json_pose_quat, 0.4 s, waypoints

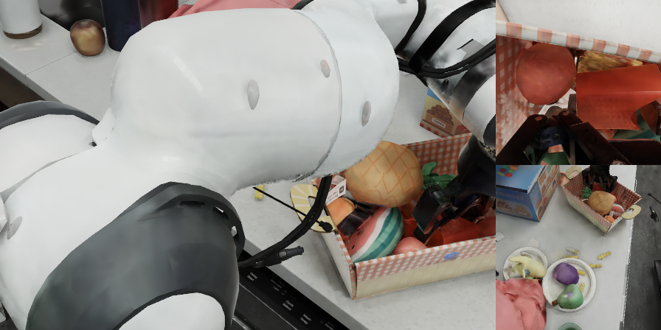R 725 -226 43, -3 24 -97, -86 48 14, 64. Camera 154 -315 632, 61 42 -67, 56 -83 0
{"arm": {"position": [0.725, -0.226, 0.043], "rotation": [0.049, -0.497, 0.859, 0.111], "gripper": 0.064}}

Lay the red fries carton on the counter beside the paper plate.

{"arm": {"position": [0.730, -0.226, 0.036], "rotation": [0.049, -0.497, 0.860, 0.099]}}
